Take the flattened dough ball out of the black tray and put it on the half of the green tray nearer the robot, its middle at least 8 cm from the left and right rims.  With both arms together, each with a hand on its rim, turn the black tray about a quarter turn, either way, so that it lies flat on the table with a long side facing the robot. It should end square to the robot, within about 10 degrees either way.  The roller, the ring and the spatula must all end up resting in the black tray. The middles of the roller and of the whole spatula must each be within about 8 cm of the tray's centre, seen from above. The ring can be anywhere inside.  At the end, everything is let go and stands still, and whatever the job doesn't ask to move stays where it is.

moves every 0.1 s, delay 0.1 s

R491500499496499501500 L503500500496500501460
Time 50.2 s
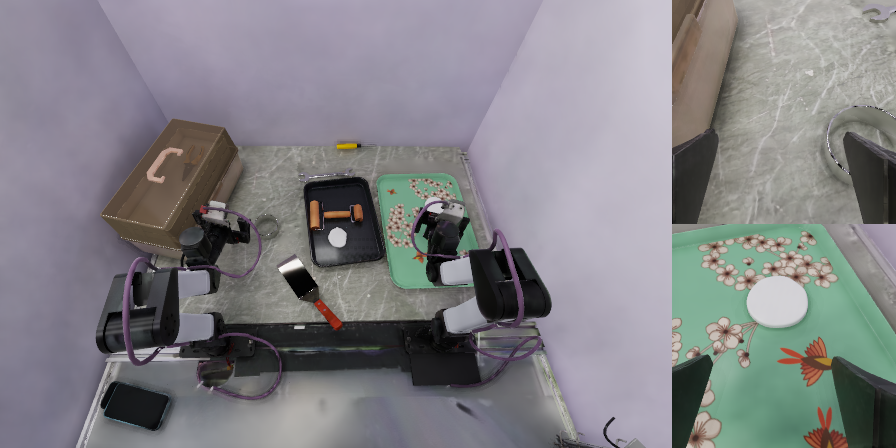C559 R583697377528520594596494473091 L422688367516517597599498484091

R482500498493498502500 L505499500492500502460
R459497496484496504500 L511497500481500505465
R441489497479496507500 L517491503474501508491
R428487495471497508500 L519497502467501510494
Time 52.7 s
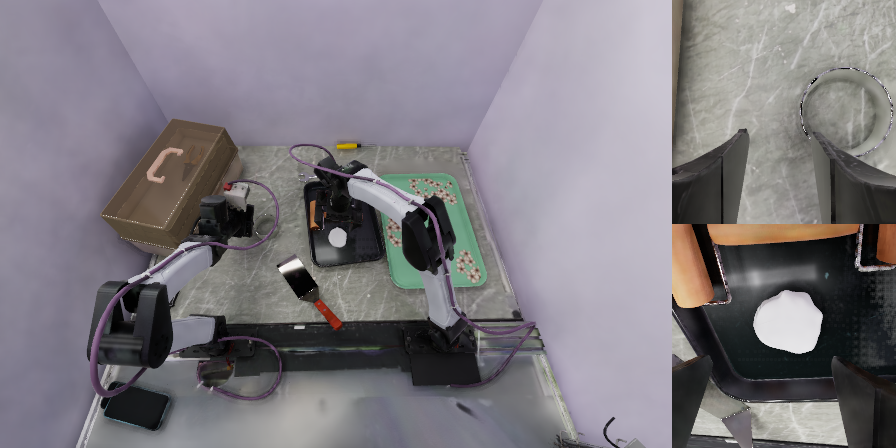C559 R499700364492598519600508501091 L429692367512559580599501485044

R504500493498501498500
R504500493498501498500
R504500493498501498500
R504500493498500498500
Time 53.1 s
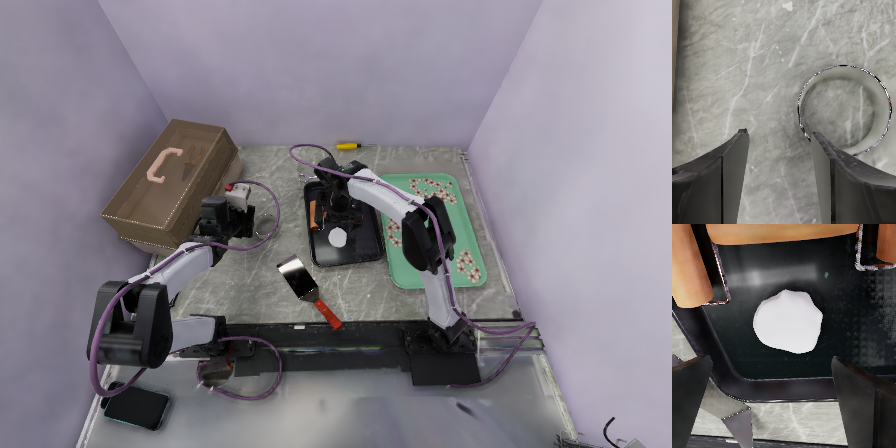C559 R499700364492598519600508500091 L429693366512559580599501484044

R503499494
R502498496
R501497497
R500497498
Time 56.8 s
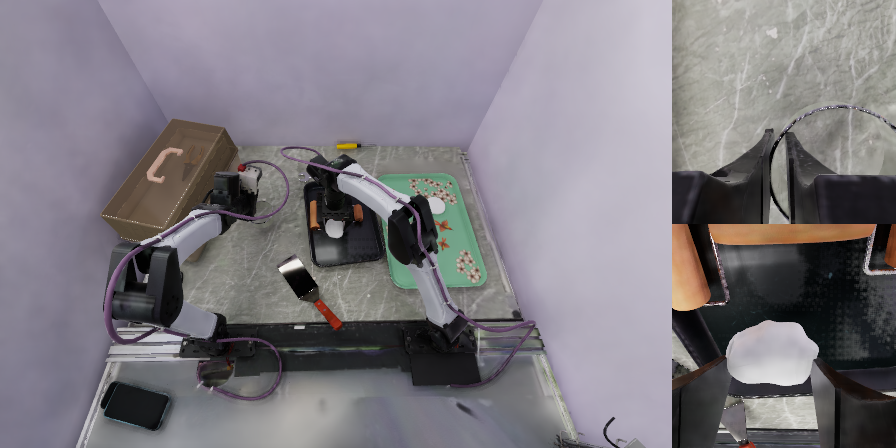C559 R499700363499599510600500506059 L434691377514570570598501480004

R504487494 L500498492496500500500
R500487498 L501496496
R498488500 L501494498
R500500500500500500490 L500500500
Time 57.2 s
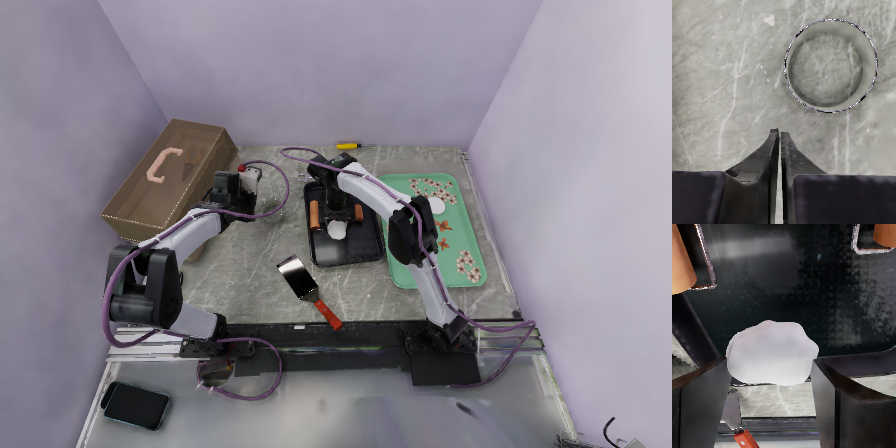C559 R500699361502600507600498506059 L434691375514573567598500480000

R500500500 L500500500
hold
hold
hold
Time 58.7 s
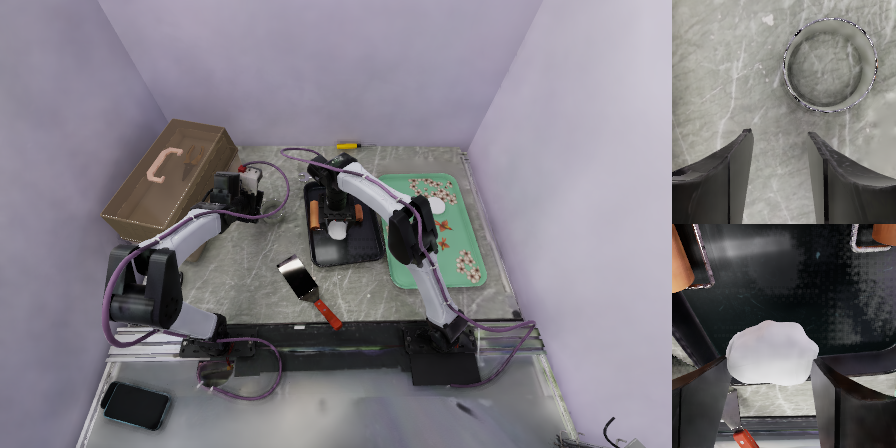C559 R501699361502600506600497506059 L434692375514573567598500479039

L503501509499499500500
L505502518499497500500
L507516528499497500500
L509526537500497500500
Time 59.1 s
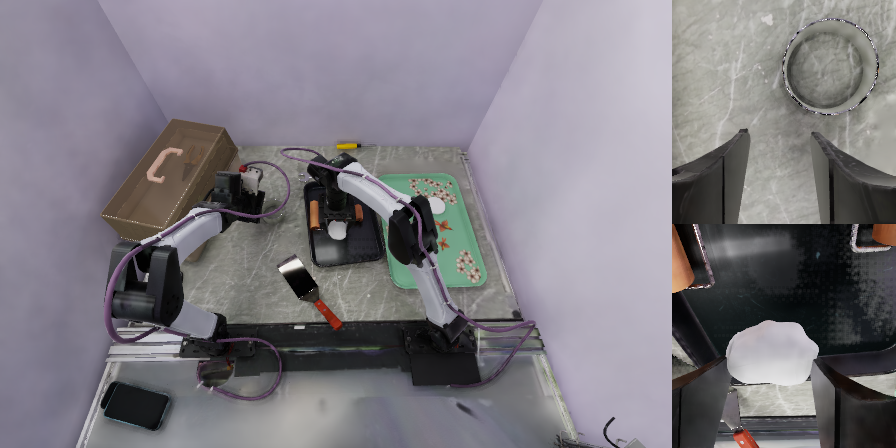C559 R501699361502600506600497506059 L435693376514574566598500480043

L508532536501497499500
L507530534503498499500
L500500500500500500500
L500500500500500500500
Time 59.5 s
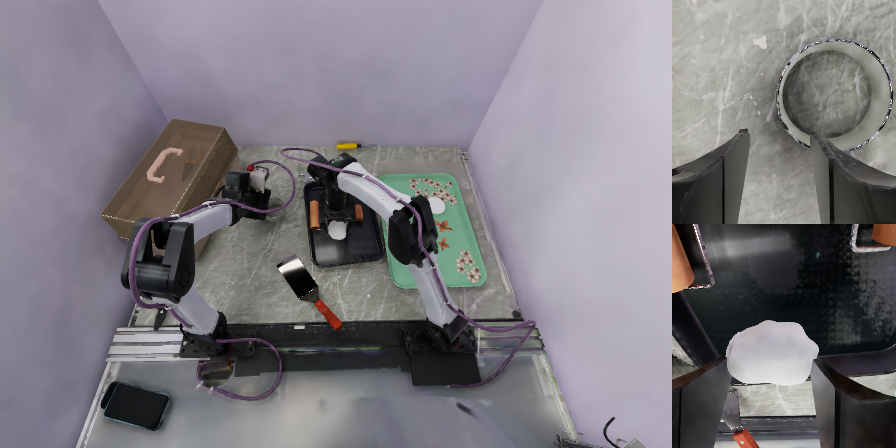C559 R501699361502600506600497506059 L436702383514574566598499481043

L499493495
L499493498
L499497498
L499497498
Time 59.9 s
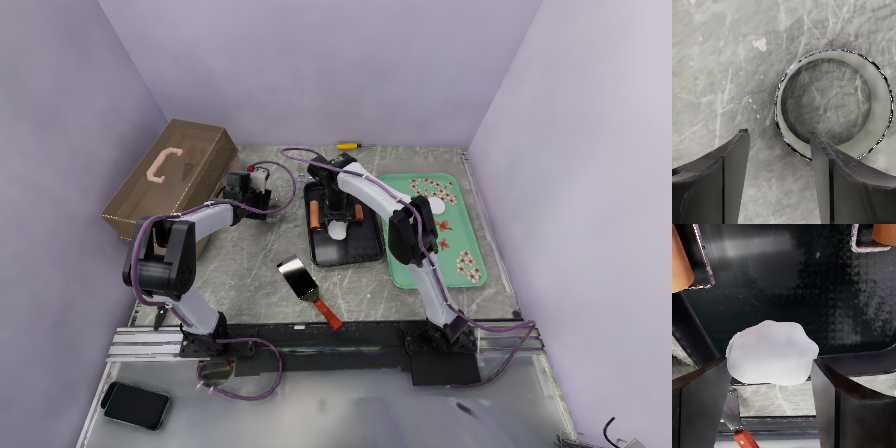C559 R501699361502600506600497506059 L436702383514574566598499481043

L499497498
L499497498
L499497498
L499497498
L500496498
L500497499
L500498500
hold
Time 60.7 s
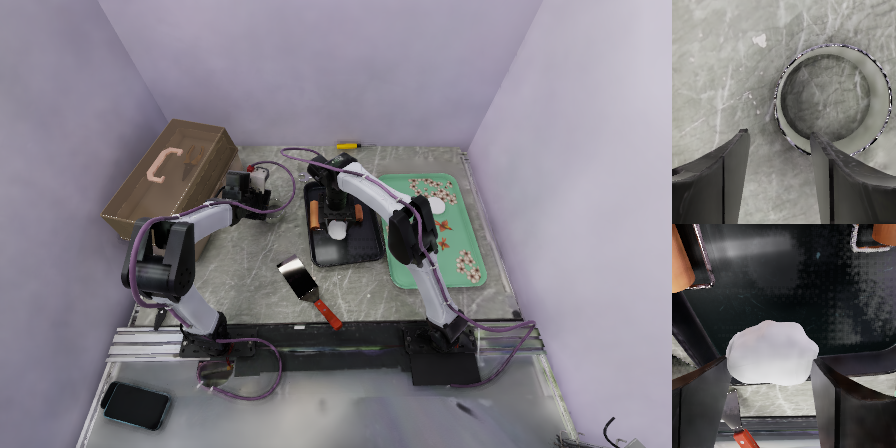C559 R501699361502600507600497506059 L436701382513575565598499481043

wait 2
L501499510
L502500519
L503504525
L504511528
L503521520
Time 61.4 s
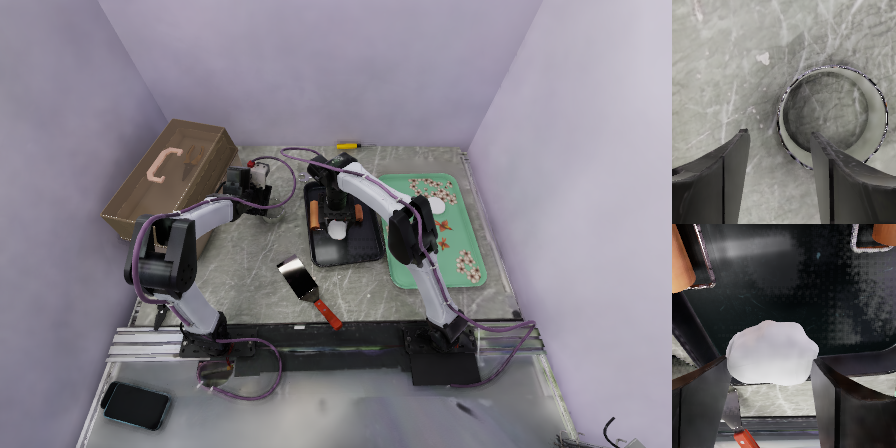C559 R501699361502600507600497506059 L437700387514574566598499481043

L502522517
L502514515501500500460
L502505515503500500460
L502499514504500500470
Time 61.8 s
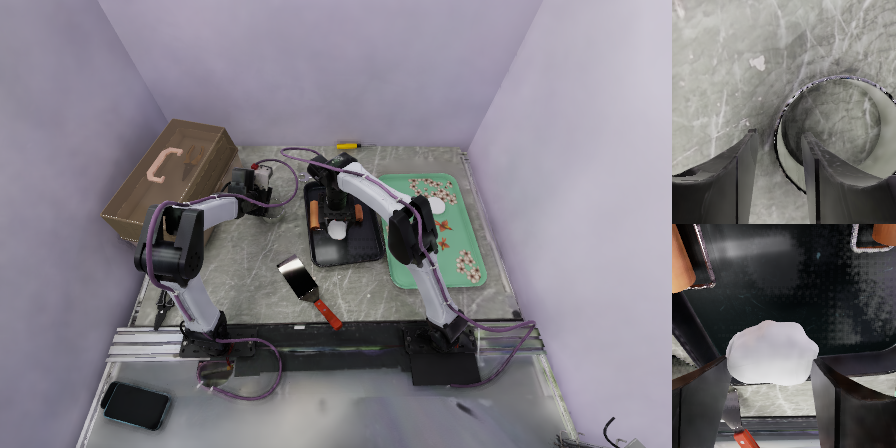C559 R501699361502600507600497506059 L437706388513577563598499481018

L502500512503500500500
L502500511
L502500511
L502492511
L502483511
L502463511
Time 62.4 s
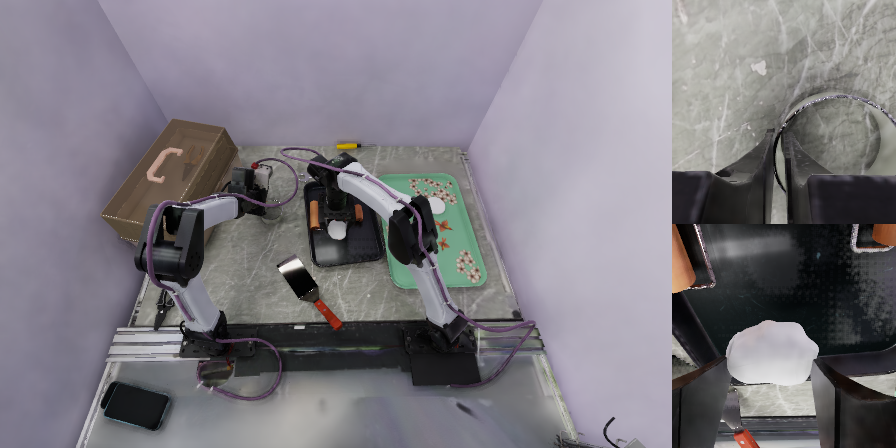C559 R501699361502600507600497506059 L437706389513576564598499481005

L502444510
L501441507
L501446505
L501470500
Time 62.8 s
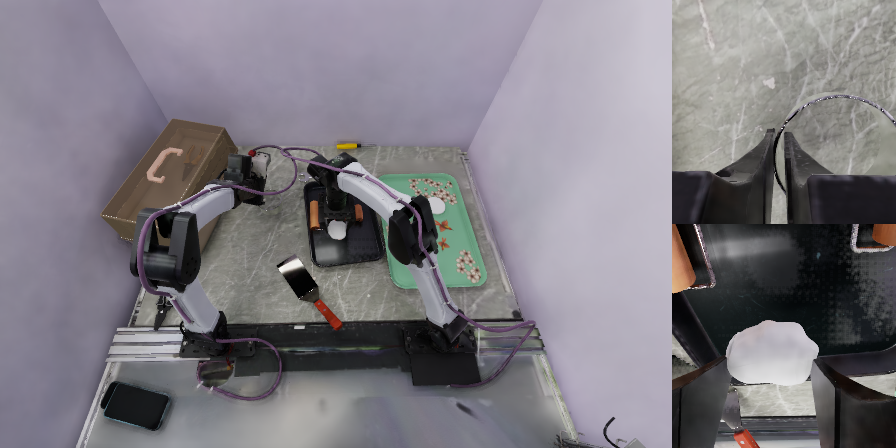C559 R501699361502600507600497506059 L437692392513574566598499481005

L500491497
L500501497
L501499501
L501497504
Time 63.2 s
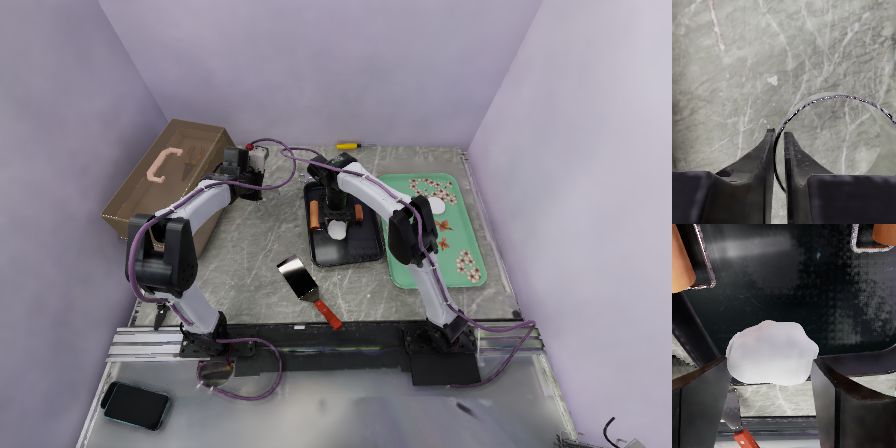C559 R501699361502600507600497506059 L437688391513575565598499481005

L502496505
L502495505
L502495506
L502495506
L502495506
L502495506
L502495506
L502495506
L502495506
L502495506
L502496506
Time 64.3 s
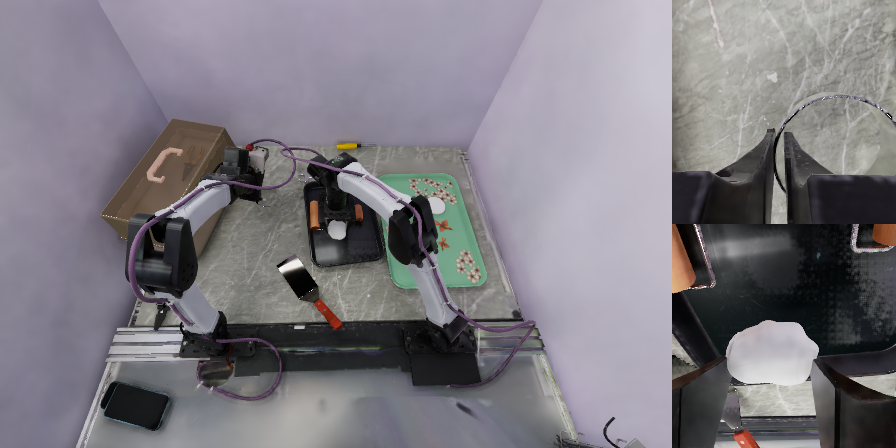C559 R501699361502600507600497506059 L437688390513575564598499481005

L501498504
L500501502
L500502501
L500502501
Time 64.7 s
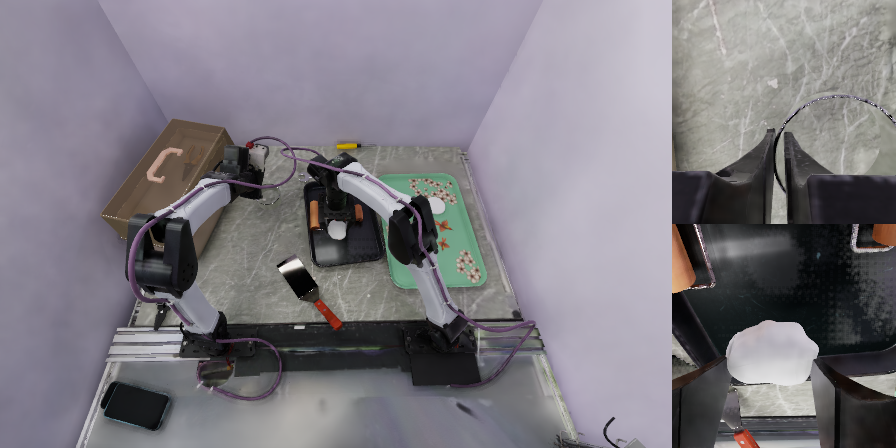C559 R501699361502600507600497506059 L437687392513574565598500481005

L500502501
L500502501
L500502501
L500502501
L500502501
R508500498500502500490 L509502503
R517500497500504500490 L517502506
R540500492500510500490 L539503512
R560496488501516500490 L557504516
R577491489503522501490 L570505519
R580489494505525503490 L574506519498497499496
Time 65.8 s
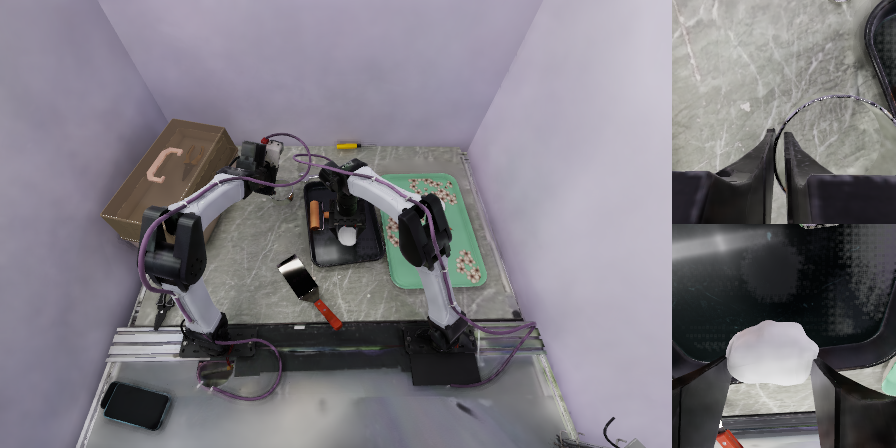C559 R512701356505600503600495500059 L451686396515573566597500477005

R579494494506525503490 L572507519497495499496
R579500491504524502490 L568507519497494500496
R579504488503524501490 L566511518496493501496
R579504487502523500490 L564514516496493501496
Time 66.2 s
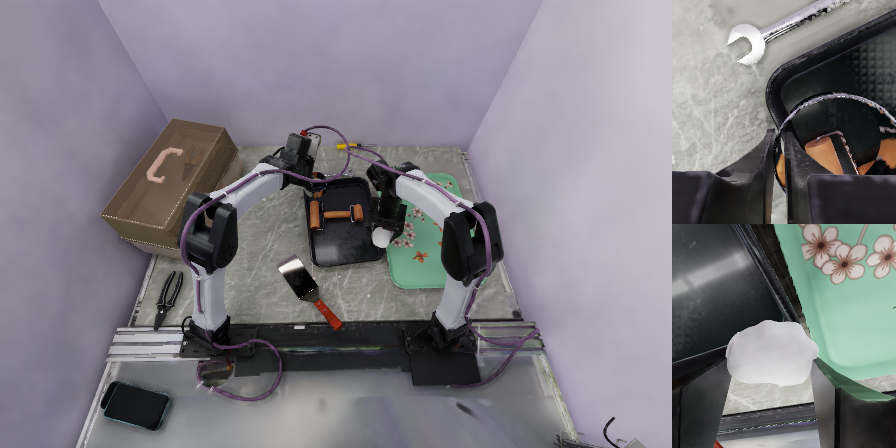C559 R538697354504600505596497474059 L478685405518572567597499475005

R579503485502522500490 L544533509495494502496
R579503484502521500490 L523551502495494503496
R566519485501516500490 L500560496494494504496
R551534486500512500490 L492557499496494503496
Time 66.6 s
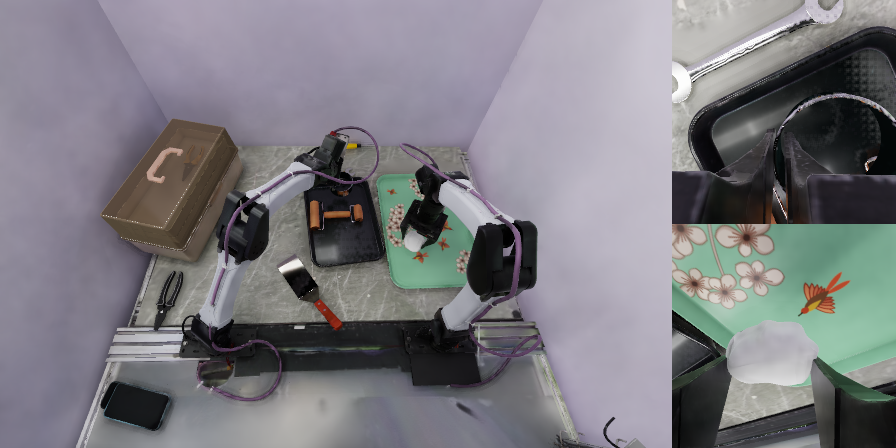C559 R563697351505600507586499449059 L497692409518573566597498476005

R527544490499505500490 L491546501498495501496
R511547494 L492535503500496500496
R503540500 L494522503501497500526
R502536500 L493514503501497500526
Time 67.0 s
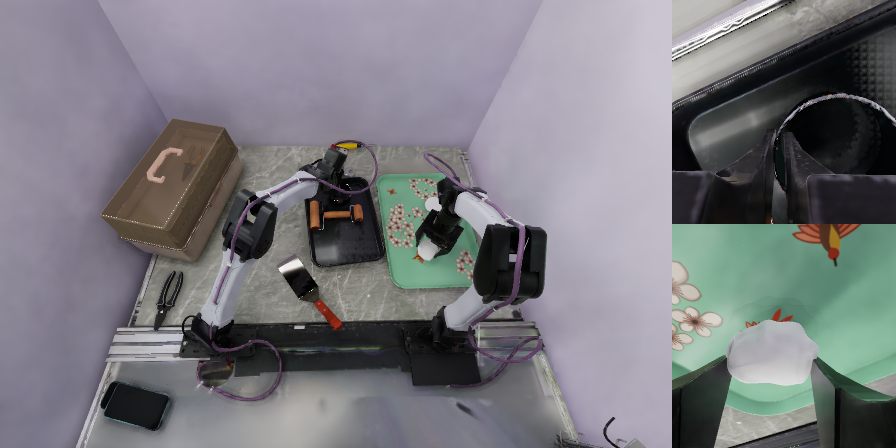C559 R572706348506600506581499442059 L496704408515575564597499477006

R501525498499499500519 L493511502500497500523
R501517497499499500519 L491513500499497501500
R501512494498500500517 L490506499498497502500
R501512492 L490499498498497502500
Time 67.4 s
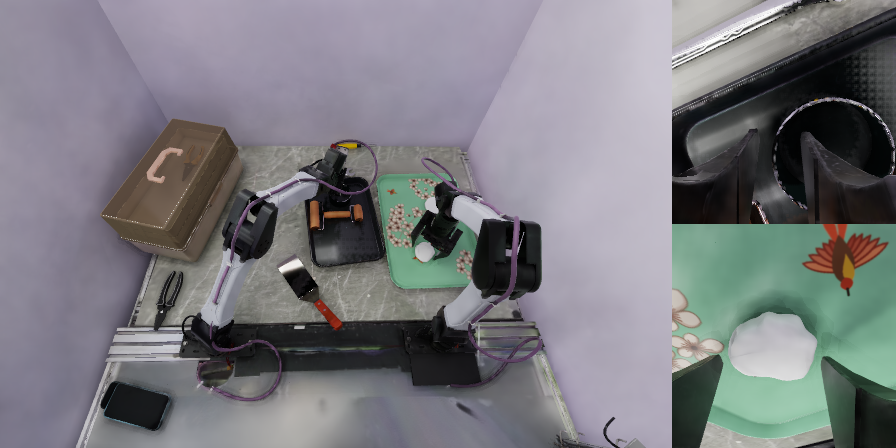C559 R572711350506599509582500442076 L497703409516573566597499478030

R501503490496500501500 L490477498496504499500
R501495490496500501500 L490455498494510496500
R501471490501504501500 L471448505493520492506
R500448492507507501500 L450449510492527489506
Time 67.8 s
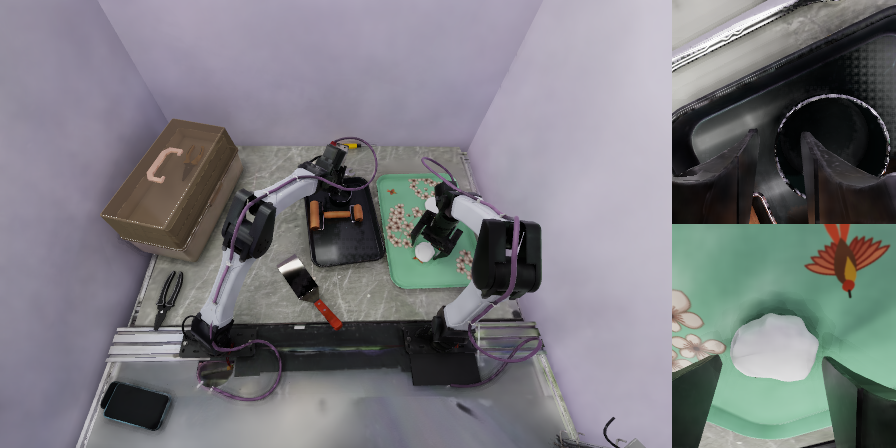C559 R572711350506599509582500442077 L496699410520575563596496474030

R480440492515513502475 L433469509492529489505
R460445489519517502475 L431486509492530489500
R437471481517520503482 L459503499494524492500
R427496476514521503500 L488512490496520494500
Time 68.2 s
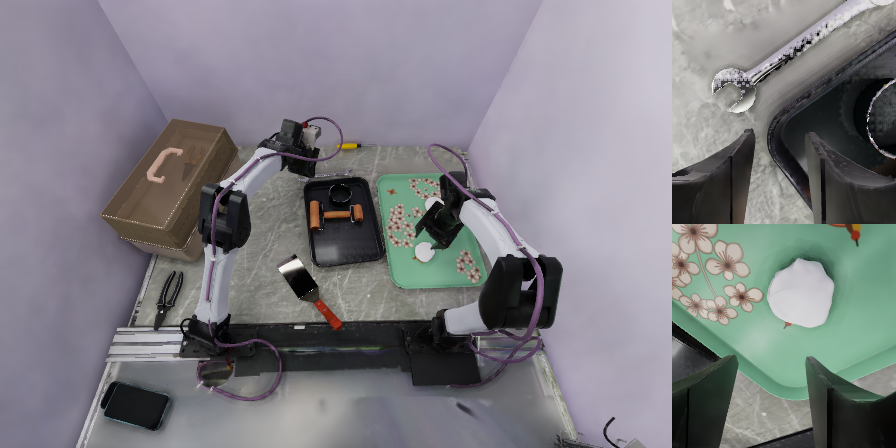C559 R564691351505596528578514439052 L473691418538575554590485459036

R428513475512525503500 L511516484497515496500
R432515484515528502500 L516517483496512497500
R437513493519530502500 L510514487496508498500
R442514499521531502500 L504510491497505498500
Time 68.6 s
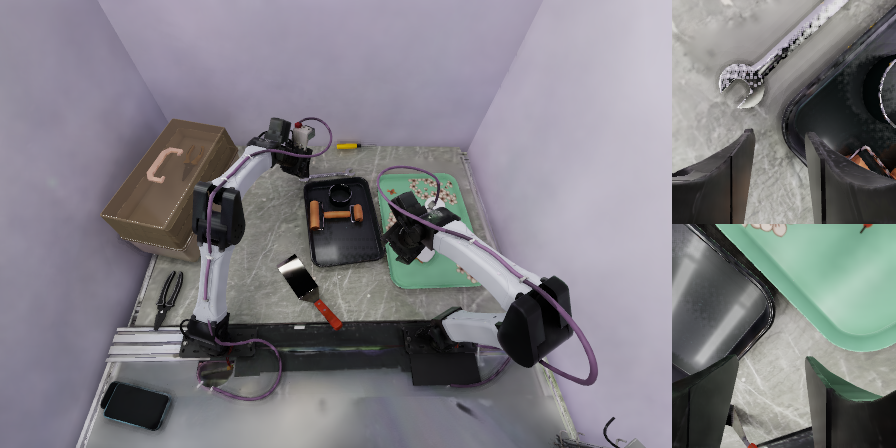C559 R537691340504592538572524435052 L472692416546574549584481449036

R468524505515527501500 L502510493497504499500
R491532510510523499500 L502510493497504499500
R508525513507518499500 L501510493497503499500
R512517511506512498500 L501510493497503499500
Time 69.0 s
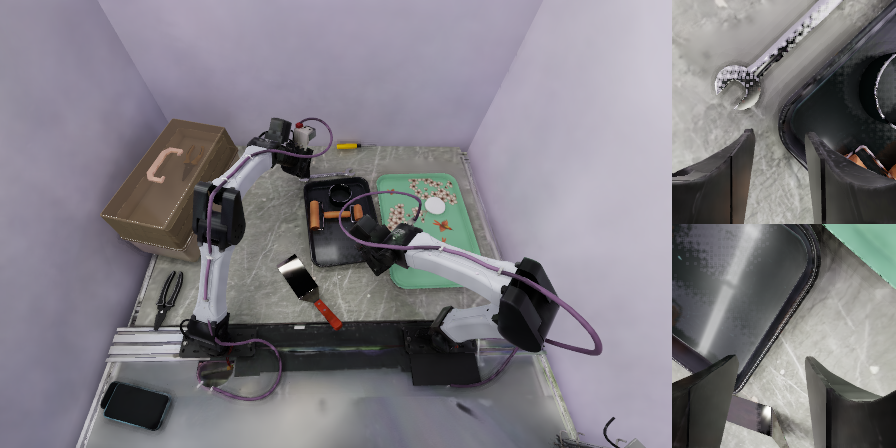C559 R523695339509587548560534427052 L473691416547574548583481448036

R510511508504508497500 L501510493497503499500
R511511506503506496500 L501510493497503499500
R512512503501505495500 L501510493497503499500
R512513503501504495500 L501510493497503499500
